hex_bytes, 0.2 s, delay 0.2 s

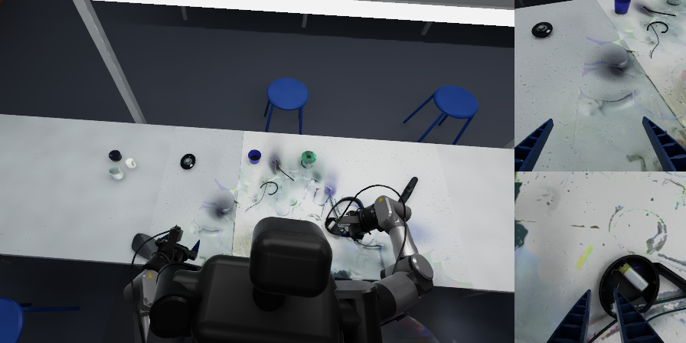R 385 1252 417, -44 90 -2, -9 -2 100, 26. L -255 1180 363, 29 57 77, 94 0 -35, 101. Camera 1309, 2 87 49, 100 -2 0

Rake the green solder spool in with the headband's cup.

7E68167FC609888A8EBEA800800800800800800000
